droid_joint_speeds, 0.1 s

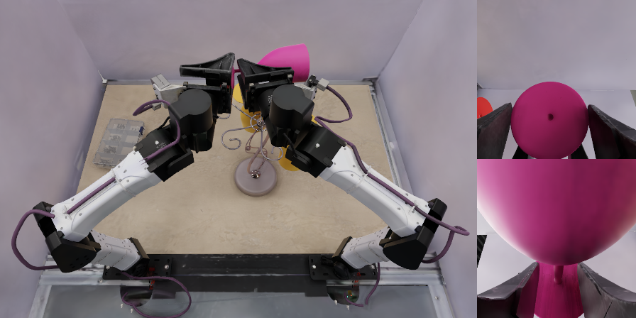R joints 51 81 89 -9 40 91, 337 -8 481, 98 22 -1, -1 0 -100, 40. L joints -53 80 89 -12 -48 -91, 333 30 480, 100 -9 -2, 1 -2 100, 75. Camera -165 5 968, 49 0 -87, 0 -100 0

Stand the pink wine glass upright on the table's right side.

[0.06, 0.04, 0.03, 0.04, 0.16, 0.03, 0.61, 0.00, 0.00, 0.00, 0.00, 0.00, 0.00, 0.32]
